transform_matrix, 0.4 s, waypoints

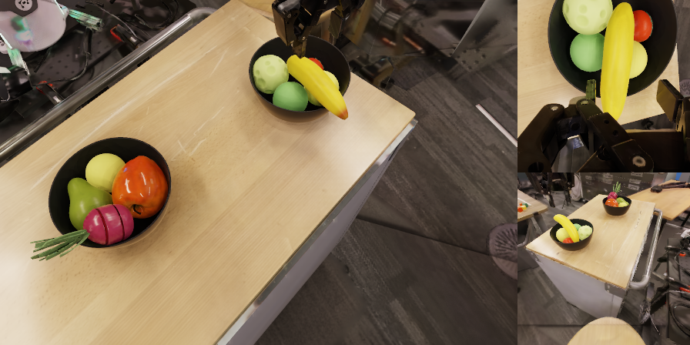R 672 173 158, -2 6 -100, 27 96 6, 60. Camera 879 -195 553, -30 35 -89, 76 65 0
matrix: -0.962 0.273 -0.020 0.672 0.272 0.960 0.064 0.173 0.036 0.056 -0.998 0.158; gripper: 0.060

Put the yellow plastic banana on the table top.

matrix: -0.957 0.287 -0.036 0.677 0.285 0.958 0.035 0.175 0.044 0.023 -0.999 0.083
